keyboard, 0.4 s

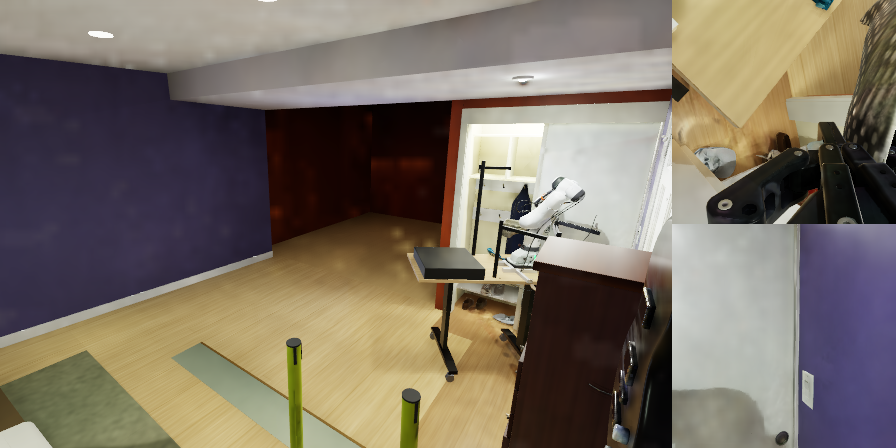R 1648 860 2862, -54 82 20, -54 -52 66, 1. Camera 1067, 0 26 96, 100 0 0

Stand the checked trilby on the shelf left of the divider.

> a2 r66 w32 e10 l6 x1
